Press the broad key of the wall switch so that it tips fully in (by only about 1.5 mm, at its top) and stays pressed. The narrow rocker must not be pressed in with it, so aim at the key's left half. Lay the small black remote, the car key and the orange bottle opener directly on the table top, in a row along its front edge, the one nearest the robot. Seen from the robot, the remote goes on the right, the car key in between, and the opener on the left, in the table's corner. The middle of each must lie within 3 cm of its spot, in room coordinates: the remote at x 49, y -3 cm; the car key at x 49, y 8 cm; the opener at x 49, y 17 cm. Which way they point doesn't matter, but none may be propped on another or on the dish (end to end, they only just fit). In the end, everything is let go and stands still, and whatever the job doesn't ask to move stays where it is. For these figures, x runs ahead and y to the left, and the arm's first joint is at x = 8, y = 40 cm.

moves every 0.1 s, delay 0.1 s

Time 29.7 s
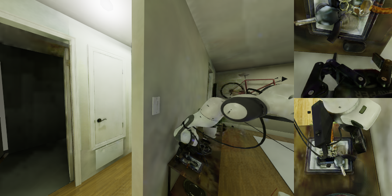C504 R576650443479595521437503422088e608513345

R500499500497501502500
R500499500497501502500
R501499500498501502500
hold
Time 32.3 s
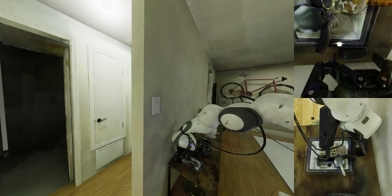C504 R572661443479596518429498430088e606524346

R503506503
R503505503
R503504503
R503503503
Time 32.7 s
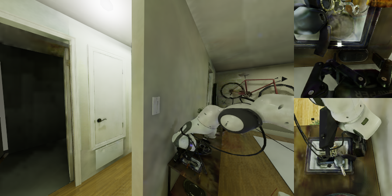C504 R573662442480596518429498430088e606525347

R503503503
R502502503501500499460
R502501502501500499460
R501499501501500499460
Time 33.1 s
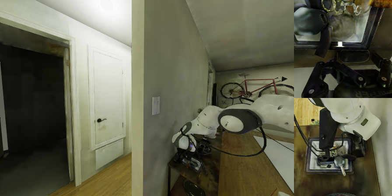C504 R573662443480596519428499430081e606526347

R500500498500500499460
R500500497499500499460
R500498497499500499460
R500495498499500499460
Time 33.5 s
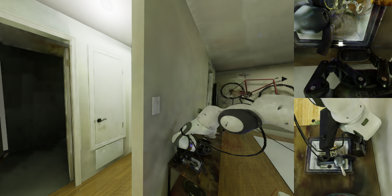C504 R573662444480596520428500430074e606526347

R501491498
R501482497
R501473496
R503463493
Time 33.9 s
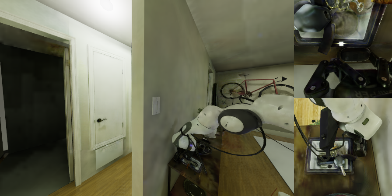C504 R573660445481596521428501431074e605524346

R505456488
R509457482
R511460477496499500490
R510472476496499499490
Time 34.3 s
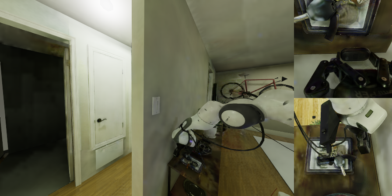C504 R573651447481595523428502431074e605519345

R509482477496499499490
R507489479496498499490
R505493482497498499490
R504493484497498499490
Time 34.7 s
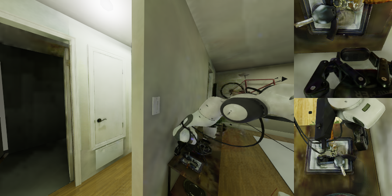C504 R575647445481596522427501432074e606513344

R503492486497498500490
R503492488498498500490
R503494491
R502497494
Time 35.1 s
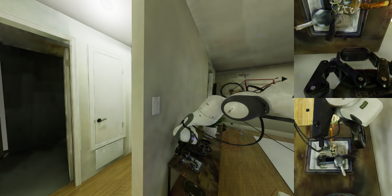C504 R575646442481596521428501431074e606510343

R501500497
R500502499
R499503501
R499502502
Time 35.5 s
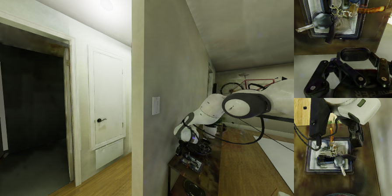C504 R576645440481596519429500430074e607508343

R498502503
R498502503
R498502503
R498502503
R498502503
R498502503
R513500500500502500490
R527498496500503500490
R532497495500503500490
R541495491500504500490
R544491488501505500490
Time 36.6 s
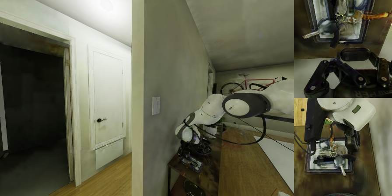C504 R582646441482596519427500432074e608508344

R546488485501505501490
R536488484501504501490
R537489483500504501490
R540491483500504501490
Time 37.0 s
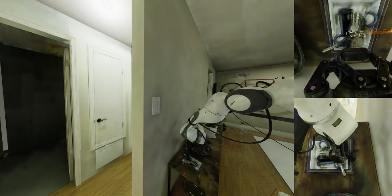C504 R595646439483596520424500435074e614504345

R544493483501505500490
R537494485501504500490
R538495485501504500490
R539495485501504500490
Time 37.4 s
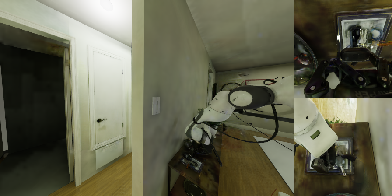C504 R607646436483596521421500438074e620501346

R543495485501505500490
R536494487501504500490
R537496487501504500490
R539497487501504500490
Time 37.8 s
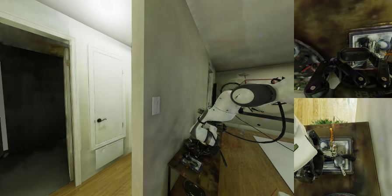C504 R620647434484596522418500442074e627500348

R537498486501504500490
R540502486501504500490
R541505486501504500490
R542509486501503500490
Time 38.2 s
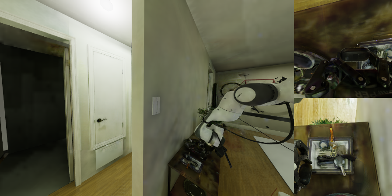C504 R630649432485596522416500445074e634499349

R542514486501503500490
R535520488
R528525491
R516526494
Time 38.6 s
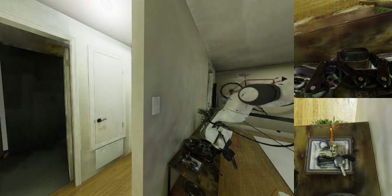C504 R643653428484596522415499447074e642501351

R507524499
R501519503
R499514505
R500509505
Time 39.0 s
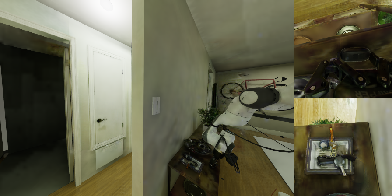C504 R645660426484596522415498447074e646505353

R502505504
R503503504501502499514
R503502503501502499514
R503502503501502499514
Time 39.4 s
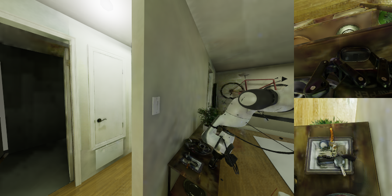C504 R645661427484596522415498447080e646507353

R503502502501502499508
R503488502
R501474501
R488459507499506499500
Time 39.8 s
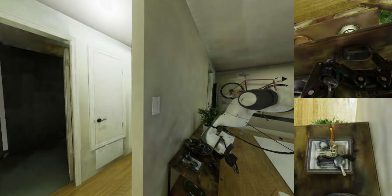C504 R645660428485596523415500448088e644506353

R475447512496512499500
R463450512494515499500
R457456511493516499500
R459466509493516499500
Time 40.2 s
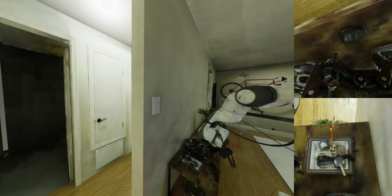C504 R639649434487596524409499458088e636501350

R469478507491519499494
R477485507490522499494
R481491509490524499490
R482496511490525498494
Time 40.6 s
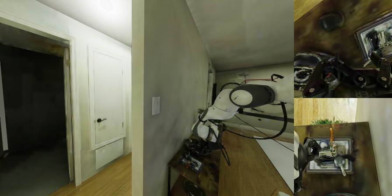C504 R626642438491598520403495476081e622499346

R481501513490525497490
R481503514490525497494
R480503515490525496490
R481503515491525496494
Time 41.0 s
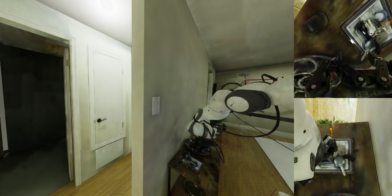C504 R618641441493599513400493501069e613503344

R489502512493518496500
R491502511493517496494
R493502509493516496494
R494500509493515496500
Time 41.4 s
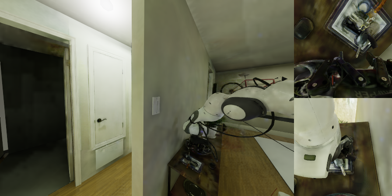C504 R612642445495600508402494521060e609509345

R494499508494513496500
R495499506494512496500
R497499505495511496500
R499499504495509495500
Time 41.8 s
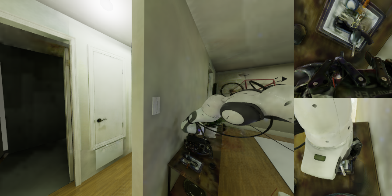C504 R608642448496600505406494533058e608513345

R499499503495509495495
R499499503495509495495
R501498502496507495500
R504498501497504495500
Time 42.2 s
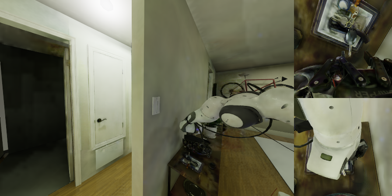C504 R606642449496600502409495541053e608516346

R506498499497503495500
R507497497497502495500
R507497497497502495500
R507496497497502496500
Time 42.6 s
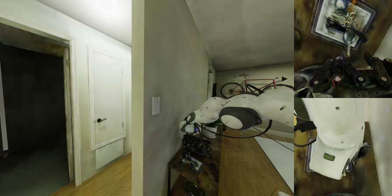C504 R606643450497600502409497542053e608517346

R505497498498501497500
R503498498
R502499499
hold
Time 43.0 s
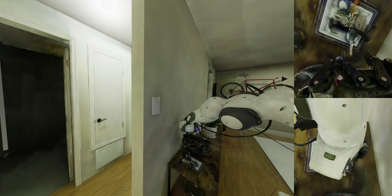C504 R607642449500600500410500543053e608517346

hold
hold
hold
R500508502500500500476
R499515504500500500476
